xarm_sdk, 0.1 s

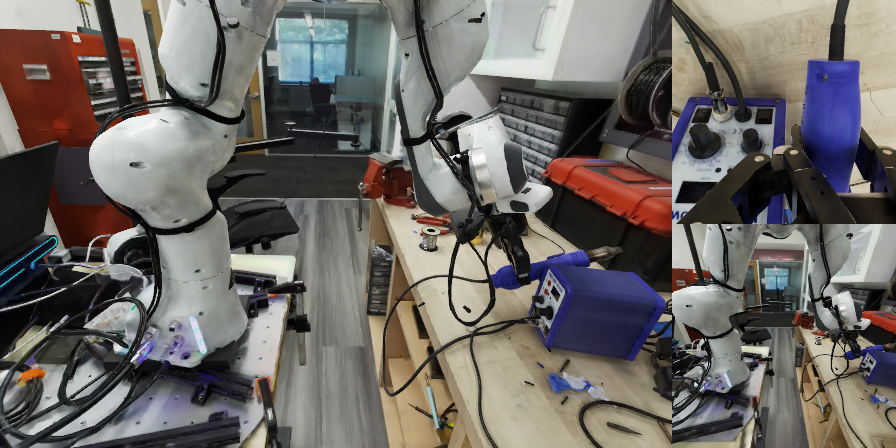R 638 87 80, 42 -13 -90, 23 97 -4, 39. Camera 209 -477 480, 4 89 -45, 100 -4 3
arm.set_servo_cartesian([637.7, 86.5, 80.3, -177.7, 25.9, 167.7])
arm.set_gripper_position(372)

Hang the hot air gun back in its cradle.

arm.set_servo_cartesian([641.9, 88.2, 75.6, -178.2, 26.0, 167.0])
arm.set_gripper_position(0)
